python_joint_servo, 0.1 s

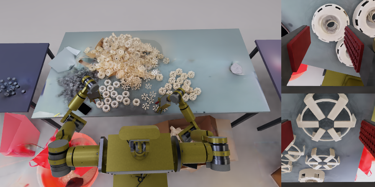R joints -72 97 -123 105 24 -106 -38, 438 -150 21, 5 41 -91, -99 13 0, 73. L joints -128 -80 130 -97 -34 119 -63, 483 341 80, 1 1 -100, 26 -96 -1, 41. Camera -118 4 1367, 46 -2 -89, -3 -100 0
right.servo_j([-1.252, 1.685, -2.154, 1.840, 0.417, -1.848, -0.659])
right.gripper.move(0.073)
left.servo_j([-2.240, -1.401, 2.269, -1.700, -0.591, 2.081, -1.097])
left.gripper.move(0.041)

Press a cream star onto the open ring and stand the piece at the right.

right.servo_j([-1.254, 1.685, -2.161, 1.831, 0.410, -1.843, -0.661])
right.gripper.move(0.075)
left.servo_j([-2.232, -1.396, 2.259, -1.699, -0.599, 2.071, -1.085])
left.gripper.move(0.042)
